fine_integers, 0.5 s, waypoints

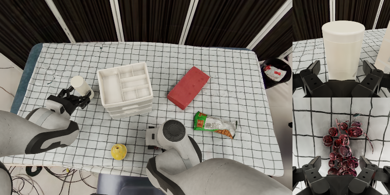R 377 -81 27, 0 0 -100, 100 4 0, 77. L 593 351 98, 91 -24 -34, -25 -97 0, 85. Camera 281 -10 861, 36 4 -93, 9 -100 -1
37657,-8128,2749,-21696,-22695,23,7707,59262,35087,9758,24367,-3052,17104,8476

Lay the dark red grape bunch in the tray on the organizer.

38161,-8089,2130,-21749,-22669,57,7715,52467,36575,13341,24189,-3201,17150,8500
